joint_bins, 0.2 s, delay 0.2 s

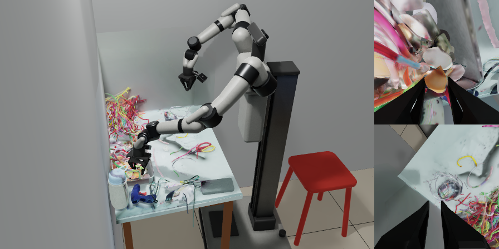R joints -66 99 -79 -124 -29 -30 -55, 266 -314 215, 0 0 -100, 61 79 0, 21. L joints -49 19 -62 -60 -39 13 -68, 547 162 48, 8 19 -98, -92 38 0, 39. Camera 453 1585 1280, -8 -82 -56, -100 9 0

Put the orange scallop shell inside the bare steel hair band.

128 128 128 128 128 128 128 61 120 145 114 94 141 146 123 97
